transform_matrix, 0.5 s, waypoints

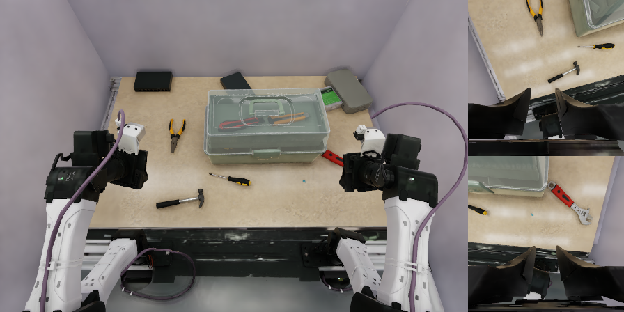R 176 -325 201, 56 6 -82, 9 -100 -1, 45. L 189 290 209, 58 -15 -80, -26 -97 -1, 56. Camera -109 12 864, 48 0 -88, 0 -100 0
right matrix: 0.821 0.094 0.563 0.176 0.074 -0.996 0.059 -0.325 0.566 -0.007 -0.824 0.201; gripper: 0.045
left matrix: 0.774 -0.262 0.576 0.189 -0.217 -0.965 -0.148 0.290 0.595 -0.011 -0.804 0.209; gripper: 0.056

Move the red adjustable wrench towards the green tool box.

right matrix: 0.802 0.085 0.591 0.183 0.076 -0.996 0.041 -0.329 0.592 0.012 -0.806 0.205; gripper: 0.046
left matrix: 0.774 -0.264 0.576 0.189 -0.218 -0.965 -0.149 0.289 0.595 -0.011 -0.804 0.209
